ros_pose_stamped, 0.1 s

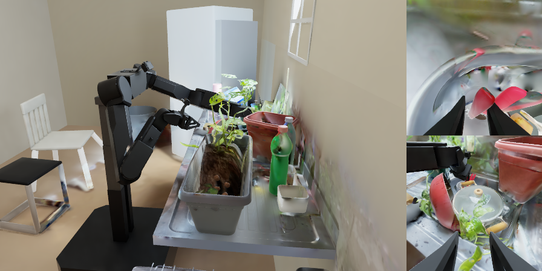R 352 -76 152, 80 48 -36, 51 -86 -1, 39. L 681 181 -1, 46 1 -89, 8 -100 3, 26. Camera 545 -1481 608, -10 93 -34, 99 11 0
right_pose: {position: {x: 0.3521, y: -0.0764, z: 0.1524}, orientation: {x: -0.796, y: -0.216, z: -0.544, w: 0.156}}
right_gripper: {position: 0.0394}
left_pose: {position: {x: 0.6811, y: 0.1806, z: -0.0010}, orientation: {x: 0.971, y: 0.040, z: 0.237, w: 0.003}}
left_gripper: {position: 0.0262}

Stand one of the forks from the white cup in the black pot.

right_pose: {position: {x: 0.3522, y: -0.0763, z: 0.1526}, orientation: {x: -0.795, y: -0.217, z: -0.544, w: 0.156}}
left_pose: {position: {x: 0.6830, y: 0.1815, z: 0.0038}, orientation: {x: 0.970, y: 0.040, z: 0.240, w: 0.001}}
left_gripper: {position: 0.0264}
